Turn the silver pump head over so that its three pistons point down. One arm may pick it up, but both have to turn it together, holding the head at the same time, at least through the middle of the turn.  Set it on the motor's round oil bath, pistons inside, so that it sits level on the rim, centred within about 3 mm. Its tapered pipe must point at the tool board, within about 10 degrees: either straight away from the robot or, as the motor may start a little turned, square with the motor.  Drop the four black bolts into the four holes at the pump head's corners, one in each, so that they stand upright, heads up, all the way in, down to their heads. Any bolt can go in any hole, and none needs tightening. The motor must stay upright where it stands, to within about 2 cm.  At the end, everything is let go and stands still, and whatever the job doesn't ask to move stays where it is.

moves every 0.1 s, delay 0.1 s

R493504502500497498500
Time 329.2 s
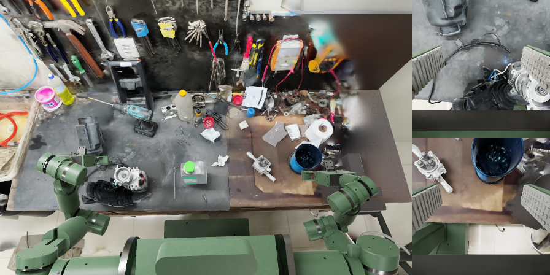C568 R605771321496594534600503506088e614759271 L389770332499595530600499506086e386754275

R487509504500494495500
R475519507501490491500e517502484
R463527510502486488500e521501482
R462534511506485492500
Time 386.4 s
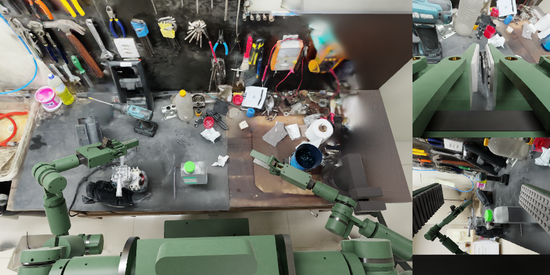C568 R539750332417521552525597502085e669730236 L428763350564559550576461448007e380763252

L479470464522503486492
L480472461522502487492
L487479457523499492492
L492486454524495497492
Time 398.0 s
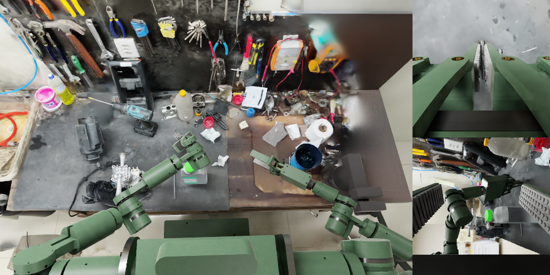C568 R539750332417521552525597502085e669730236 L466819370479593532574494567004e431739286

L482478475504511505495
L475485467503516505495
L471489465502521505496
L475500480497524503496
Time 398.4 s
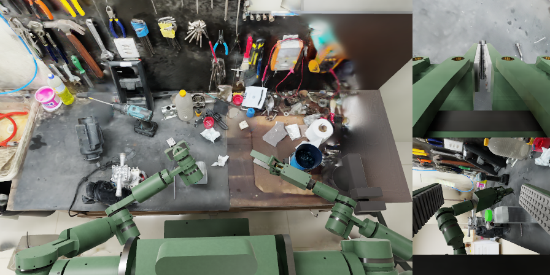C568 R539750332417521552525597502085e669730236 L458811359480590540586496551004e420751278

L481508496492525501496
L485512508489523500496e479499507
L489516514487522499496e487492514
L495517509491514498496
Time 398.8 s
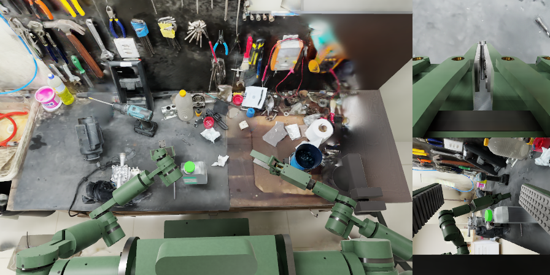C568 R539750332417521552525597502085e669730236 L451815357493594532599501516004e406755277

L496515506497505499496
L498511501
L499506500
L500503500500500500515
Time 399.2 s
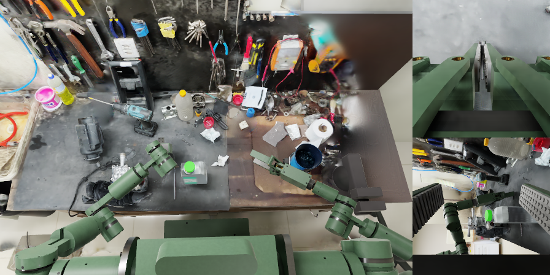C568 R539750332417521552525597502085e669730236 L449820359498596527600500507004e404753279

L500501500500500500515
L500500500500500500513
hold
hold
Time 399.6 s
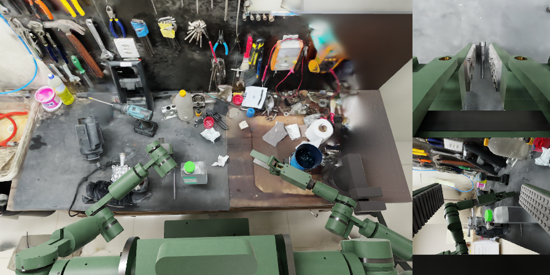C568 R539750332417521552525597502085e669730236 L449821359498596527600500507017e404753280

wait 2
L500496502495499500500
L499493504490497499500
L500494508487496499500
L500499509485495499500
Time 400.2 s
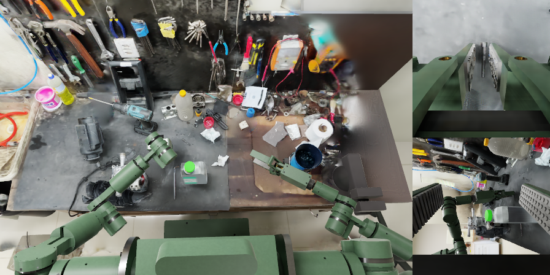C568 R539750332417521552525597502085e669730236 L449820359498598520600500509017e406750283

L501500507491496499500
L500500504497499500500
hold
hold
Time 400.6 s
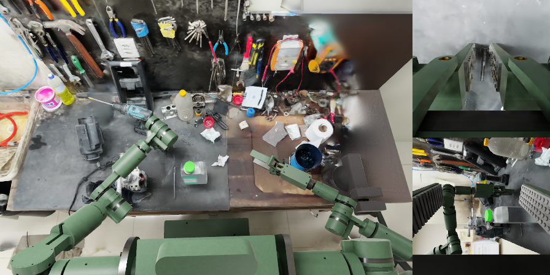C568 R539750332417521552525597502085e669730236 L449820362498600505599501514017e411740293

hold
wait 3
L501501500
L501502500500502500500
L501502501
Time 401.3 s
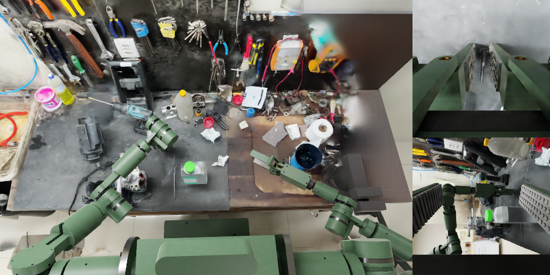C568 R539750332417521552525597502085e669730236 L449821362498600505599501513017e412740293

L500503501500502500500
L501503500500503500500
L501503500500503500500
L501502500
